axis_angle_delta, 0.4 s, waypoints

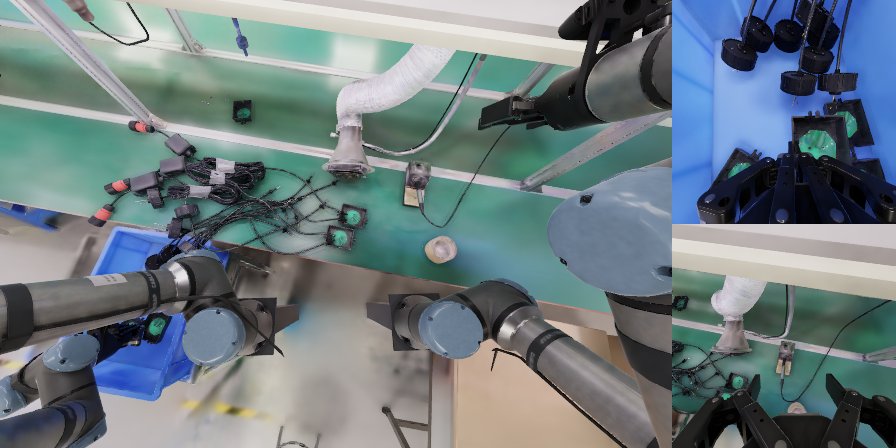R 370 -321 433, 48 0 -88, 0 -100 0, 88. L 6 644 -83, 36 -12 -93, -29 -96 1, 3. Camera 72 2 769, 31 -2 -95, -3 -100 2

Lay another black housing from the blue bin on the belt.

left position: -0.7 0.2 2.9; rotation: 0.83 0.53 0.15 0.2; gripper: 0.0
